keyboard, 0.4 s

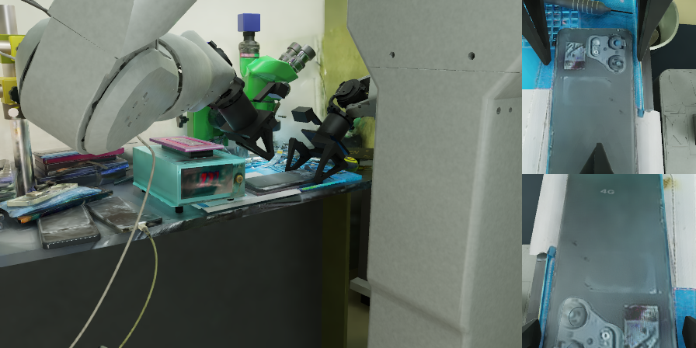R 90 255 1000, -56 70 -44, -59 4 81, 89. L 16 200 938, 51 79 35, 57 -1 -82, 0. Camera 273, 0 25 97, 100 0 0

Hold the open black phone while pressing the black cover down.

R> a2 r2 w1 x25 L> d15 f23 w11
